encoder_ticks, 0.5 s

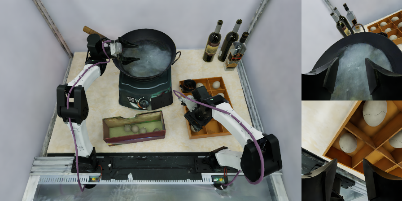R joints 22 70 48 -56 -3 -20, 184 -234 79, 15 14 -98, 67 -74 0, 53. L joints -8 117 93 29 78 23, 484 71 286, 6 -100 2, -88 -6 -47, 57. Camera -154 -25 959, 48 3 -88, 0 -100 -4
2295,2842,2590,1406,2012,1815,53,1960,3374,3104,2378,2939,2314,57

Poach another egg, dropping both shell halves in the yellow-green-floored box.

2306,2870,2531,1486,2001,1758,53,1960,3374,3104,2378,2939,2314,58
